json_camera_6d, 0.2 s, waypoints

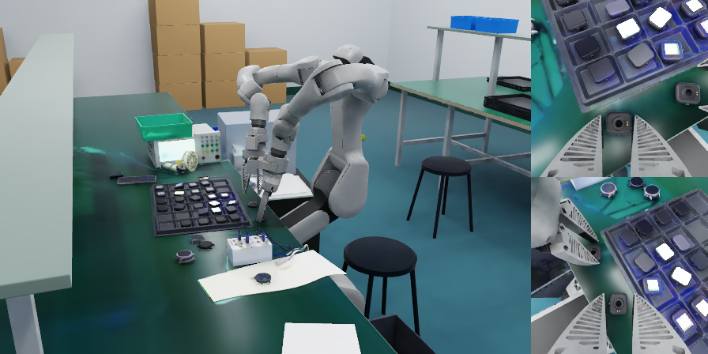R -51 50 2019, -10 100 -3, -97 -9 23, 45. L -17 137 1915, -24 90 36, 16 -33 93, 50. Camera 806, 0 -94 -34
{"right": {"position": [-0.051, 0.050, 2.019], "rotation": [-0.226, -0.051, -0.973, -0.969, -0.086, 0.230], "gripper": 0.045}, "left": {"position": [-0.017, 0.137, 1.915], "rotation": [-0.957, -0.285, 0.063, 0.160, -0.333, 0.929], "gripper": 0.050}}

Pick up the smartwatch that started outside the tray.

{"right": {"position": [-0.051, 0.050, 2.019], "rotation": [-0.226, -0.051, -0.973, -0.969, -0.086, 0.230], "gripper": 0.046}, "left": {"position": [-0.017, 0.137, 1.915], "rotation": [-0.957, -0.283, 0.062, 0.159, -0.334, 0.929], "gripper": 0.049}}
